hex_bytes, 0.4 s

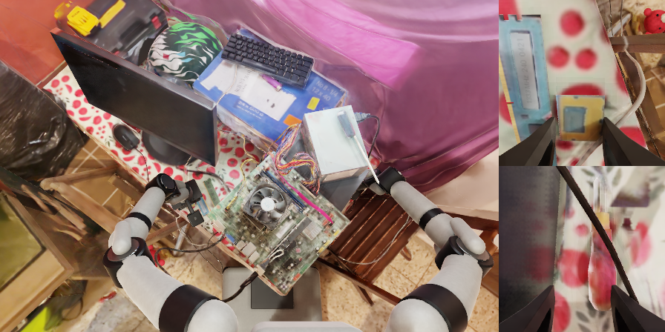R 287 1150 292, -48 88 2, 54 28 79, 40. L -214 1181 255, 0 100 0, -88 0 -47, 32. Camera 1198, -1 95 30, 100 1 0

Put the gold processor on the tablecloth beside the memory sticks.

8008008008008008008B87FB7FE8017FF7F57F6796
